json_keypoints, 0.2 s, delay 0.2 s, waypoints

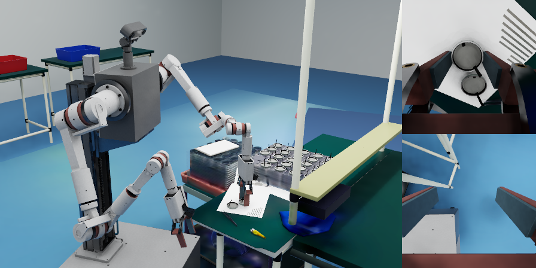R 454 -399 28, 28 1 -96, -2 -100 -2, 78. L 574 -40 18, -1 -1 -100, 53 -85 0, 47. Base. Camera 897 -1636 902, -29 89 -34, 95 31 0
{"right": {"points": [420.8, -400.1, 142.9, 455.4, -349.8, 28.6, 453.3, -447.9, 26.9]}, "left": {"points": [574.8, -39.6, 138.1, 591.6, -68.6, 18.1, 556.0, -12.0, 18.1]}, "base": [0.0, 0.0, 0.000]}

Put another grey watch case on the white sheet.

{"right": {"points": [421.2, -400.2, 143.4, 456.0, -349.9, 29.1, 453.9, -448.1, 27.4]}, "left": {"points": [573.3, -38.6, 136.1, 594.3, -71.3, 16.0, 552.1, -5.4, 16.2]}}
